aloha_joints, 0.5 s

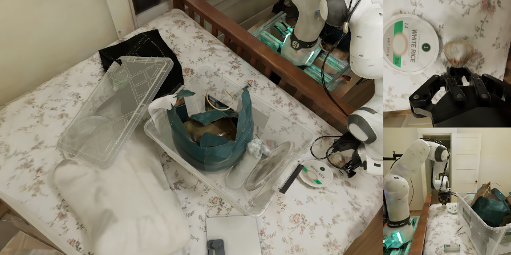R joints 32 41 27 -115 -34 150 -1, 298 514 60, 0 3 -100, -99 10 0, 37. Camera 1008 339 1123, -30 -33 -89, -74 67 0
[0.552, 0.721, 0.463, -2.006, -0.588, 2.612, -0.023, 0.43]

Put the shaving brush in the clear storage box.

[0.333, 0.328, 0.580, -2.344, -0.342, 2.582, 0.012, 0.00]
